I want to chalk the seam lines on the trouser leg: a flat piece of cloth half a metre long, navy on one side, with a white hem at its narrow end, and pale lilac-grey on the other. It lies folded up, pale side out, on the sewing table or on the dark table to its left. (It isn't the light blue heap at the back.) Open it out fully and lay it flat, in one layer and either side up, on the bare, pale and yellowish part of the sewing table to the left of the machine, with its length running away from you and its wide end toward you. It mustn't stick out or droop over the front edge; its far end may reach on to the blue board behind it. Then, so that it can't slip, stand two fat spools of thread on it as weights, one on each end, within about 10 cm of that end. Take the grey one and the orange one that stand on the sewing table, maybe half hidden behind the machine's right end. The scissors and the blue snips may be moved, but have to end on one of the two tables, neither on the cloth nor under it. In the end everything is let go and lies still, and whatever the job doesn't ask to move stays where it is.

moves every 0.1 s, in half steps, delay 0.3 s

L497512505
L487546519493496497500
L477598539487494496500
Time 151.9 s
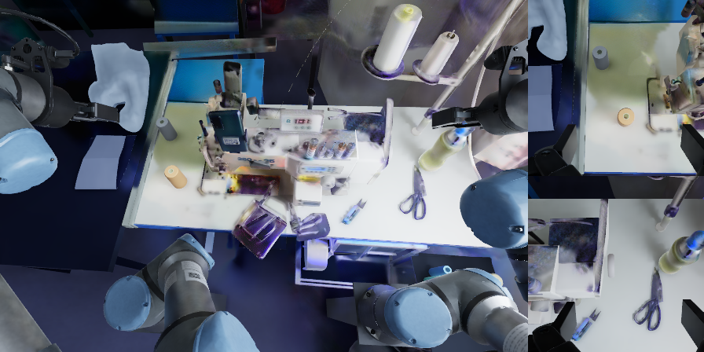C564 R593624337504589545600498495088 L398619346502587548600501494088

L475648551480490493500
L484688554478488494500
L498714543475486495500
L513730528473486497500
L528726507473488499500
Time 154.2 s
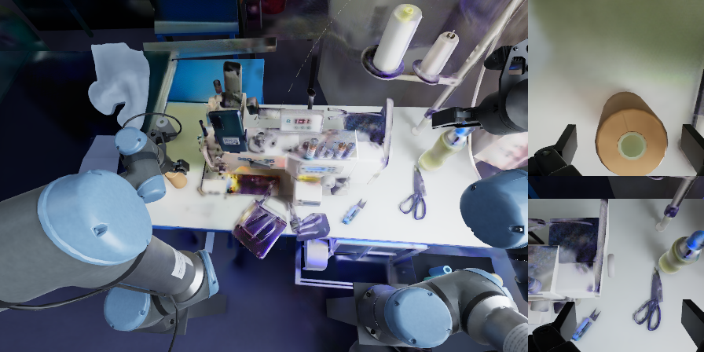C564 R593624337504589545600498495088 L402719358498599517599500512088

hold
L500500500500500500460
L500500500500500500460
L500500500500500500460
L500500500500500500464
L500500500500500500480
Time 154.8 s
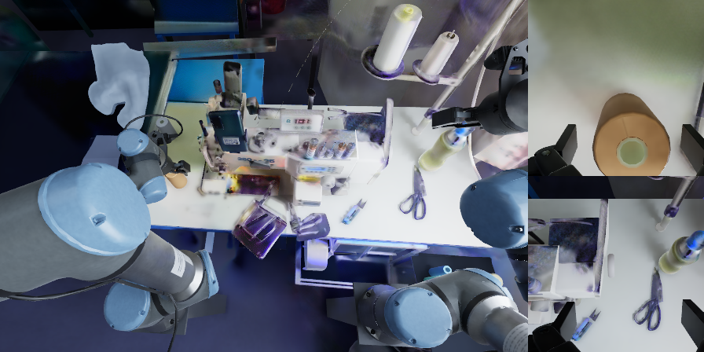C564 R593624337504589545600498495088 L402720358498599517599500512080

L500500500500500500483
L500500500500500500483
L500500500500500500483
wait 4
L486462488500498500490
L469424475502496500490
L439404455502490502490
L424418441502486502490
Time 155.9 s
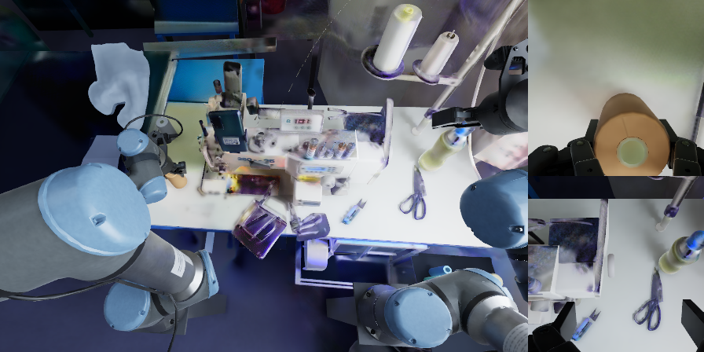C564 R593624337504589545600498495088 L402719357498599517599500512053

L412428431500482500490
L411430429500484500490
L443454456500490500490
L476478482
L500500502
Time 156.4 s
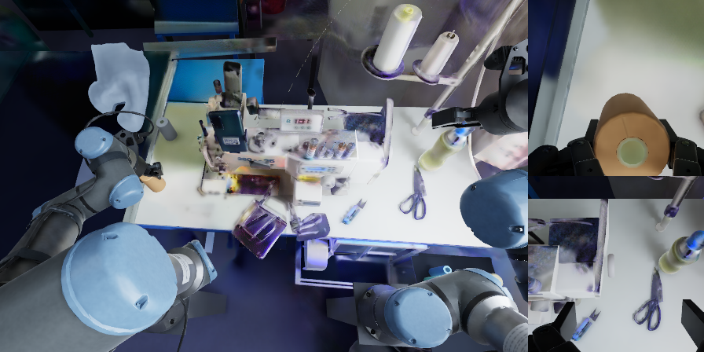C564 R593624337504589545600498495088 L387701346496598517598500521053

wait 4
L491504498
L463514489500494500490
L428530473500488500490
L394546455500482500490
L376556436500480498490
L366562415498478498490
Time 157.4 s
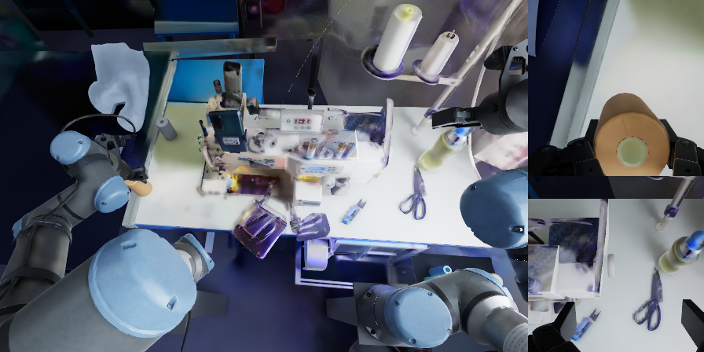C564 R593624337504589545600498495088 L378699341495598517597500526053

L369564400498478498490
L382562390500478500490
L402556388500478500490
L424548396500480500490
L446538417500484500490
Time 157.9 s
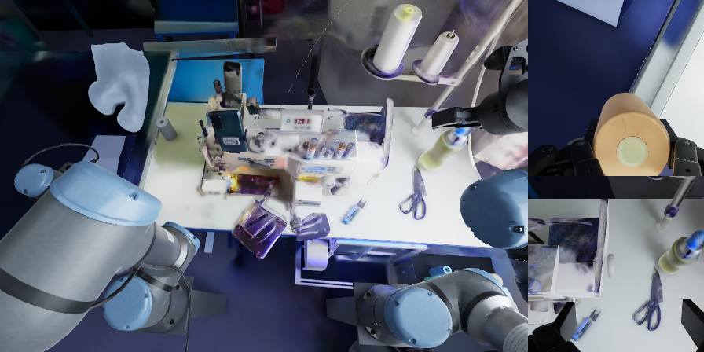C564 R593624337504589545600498495088 L350711324493599515591500542053

L468524447500490500490
L488510478
L499502494
hold
hold
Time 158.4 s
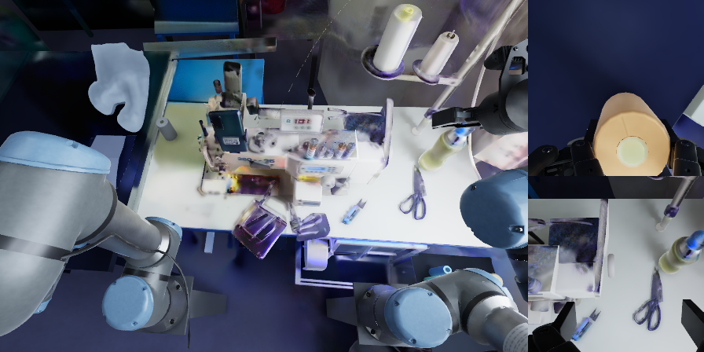C564 R593624337504589545600498495088 L335720305491598515585500553053

hold
L502504500
L500504500
L500506500
L500506500
L500506500
L500506500
L500504500
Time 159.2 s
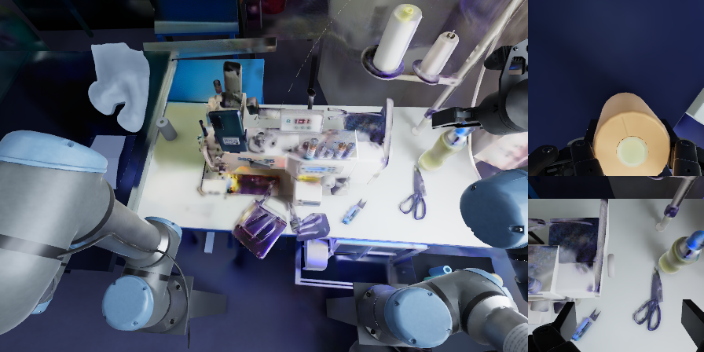C564 R593624337504589545600498495088 L335721304491599514585500553053

L500506500
L500506500
L500506500
L500504500
L500500500
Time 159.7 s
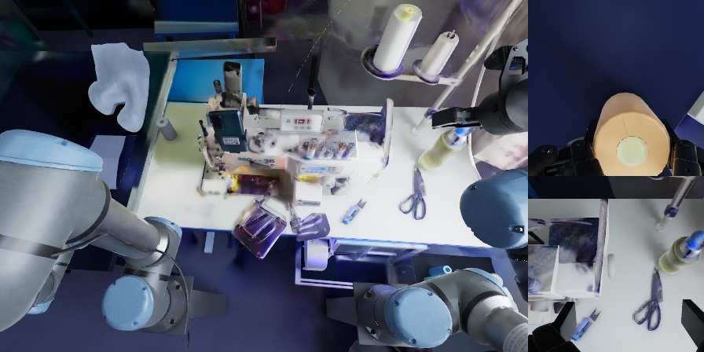C564 R593624337504589545600498495088 L335722304491599514585500553053

hold
hold
hold
hold
L500498500500500500535
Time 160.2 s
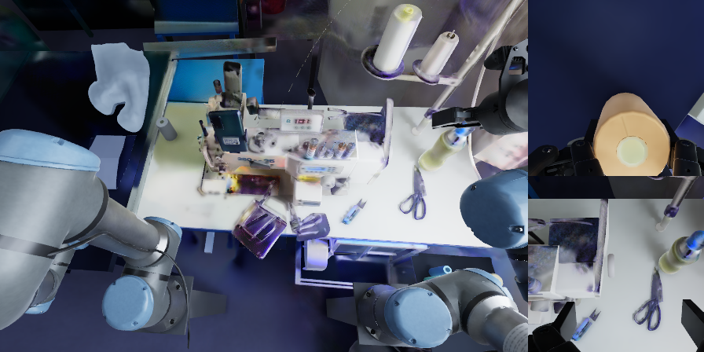C564 R593624337504589545600498495088 L335722304491599514585500553053

L500498500500500500535
L500498500500500500535
L498500500500500500526
L498500500500500500513
hold
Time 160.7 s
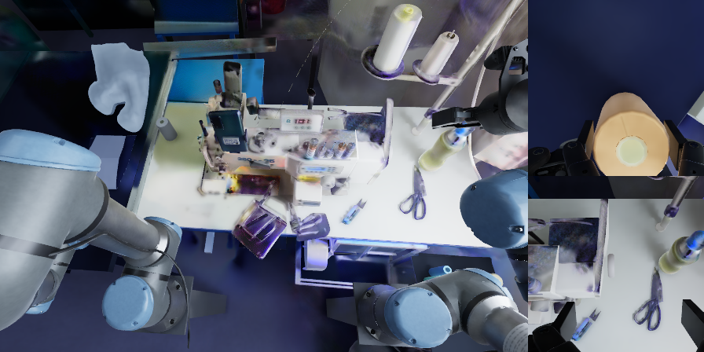C564 R593624337504589545600498495088 L335722304491599514585500553069

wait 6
L500458502
L502416502
L510394519500502502500
L519408535502504502500
L530426564502508502500
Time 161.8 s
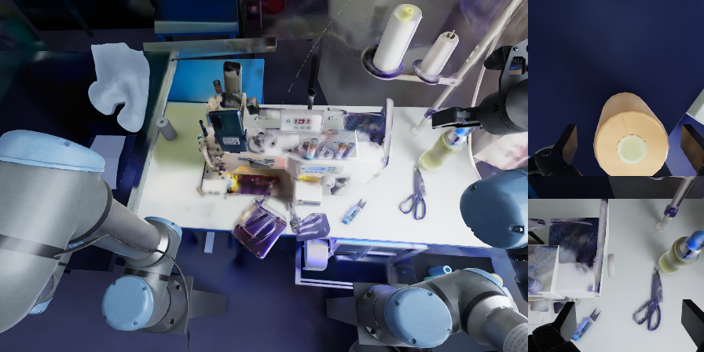C564 R593624337504589545600498495088 L335718305491599514585500553088

L537434577504510501500
L545440587504512501500
L545440585504510501500
L529462556502506500500
L512484522
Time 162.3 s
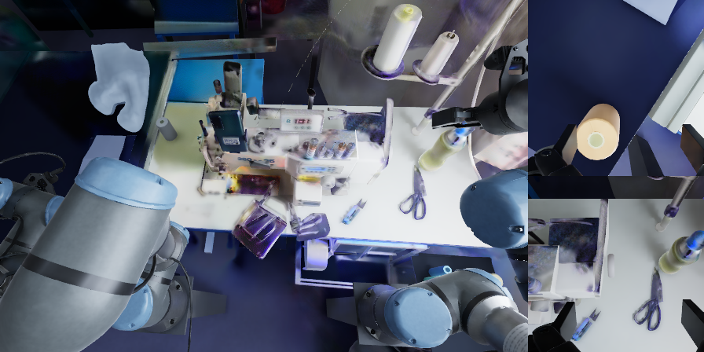C564 R593624337504589545600498495088 L340699316490598517587500549088

hold
hold
hold
hold
L500500512500502500500
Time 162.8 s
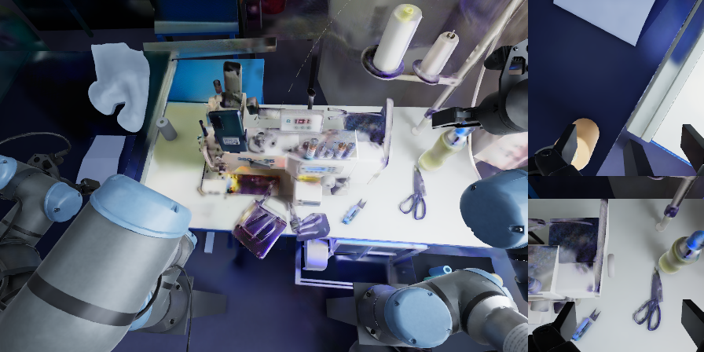C564 R593624337504589545600498495088 L345693325491598518589500546088

L498496543502506502500
L501492593503512504500
L510492641505518505500
L532498683507524505500
L558510713509526504500
L592520729511526504500
L622532727511526502500
L645540709511526502500
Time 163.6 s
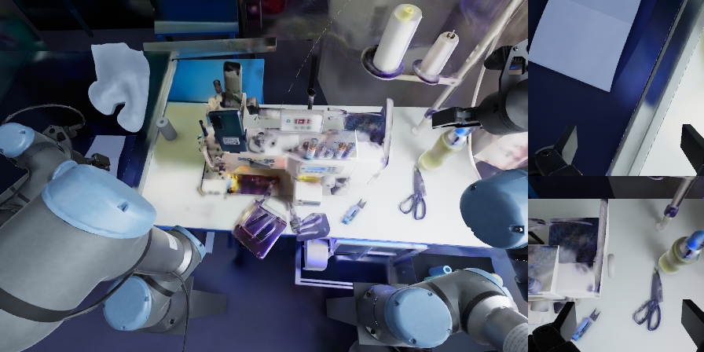C564 R593624337504589545600498495088 L348692353491597523594501534088

L649544677508522500500
L633540632508516500500
L590528581506510499500
L543514535502506500500
L512504508
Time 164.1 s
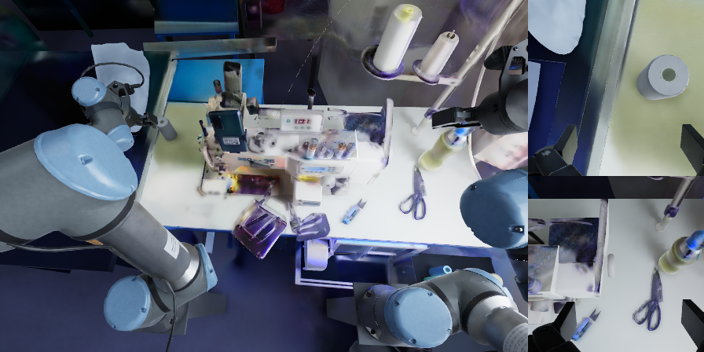C564 R593624337504589545600498495088 L377699399494595532599501515088

hold
hold
hold
L497538515
L494606542
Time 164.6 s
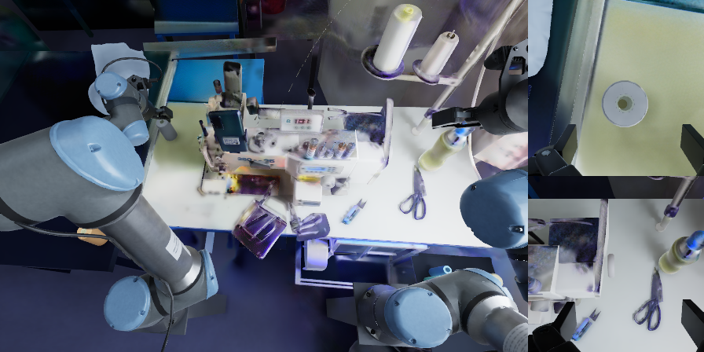C564 R593624337504589545600498495088 L385702407496594534599500512088

L491634550
L496588531
L498526509
hold
hold
hold
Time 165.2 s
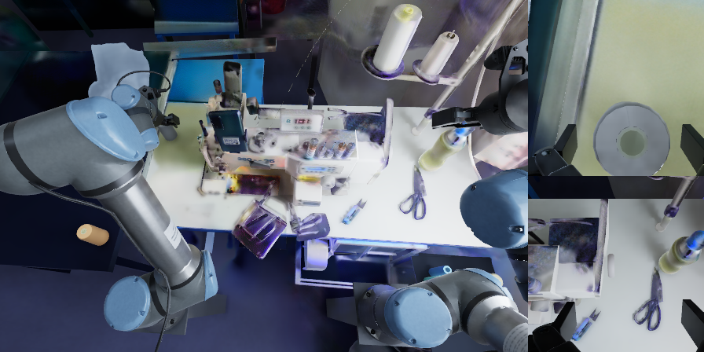C564 R593624337504589545600498495088 L384720413496594534599500512088

L500498502502500500460
L500498502500500500460
L500500500500500500460
L500502498500500500465
L502500500500500500481
L502500500500500500482
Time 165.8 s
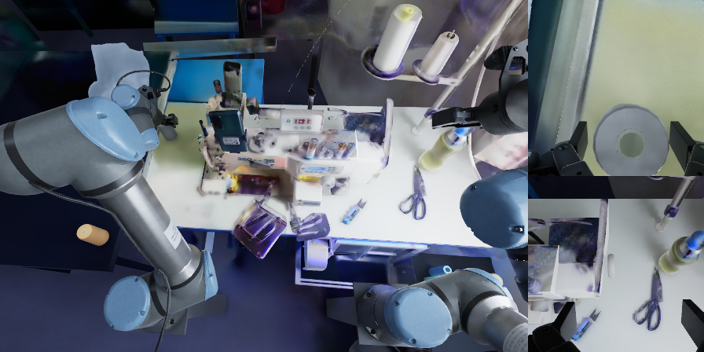C564 R593624337504589545600498495088 L384720413496594534599500512064

L500502498500500500482
L500502500500500500482
hold
hold
hold
